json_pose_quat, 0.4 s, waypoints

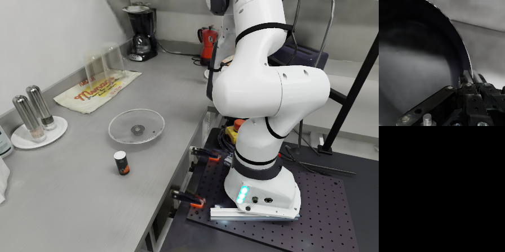R 373 89 -77, -36 -11 -93, -23 97 -3, 4. Camera -485 25 682, 74 25 -62, 32 -95 0
{"arm": {"position": [0.373, 0.089, -0.077], "rotation": [0.187, 0.111, -0.975, 0.037], "gripper": 0.004}}

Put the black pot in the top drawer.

{"arm": {"position": [0.365, 0.079, -0.086], "rotation": [0.200, 0.113, -0.972, 0.051], "gripper": 0.000}}
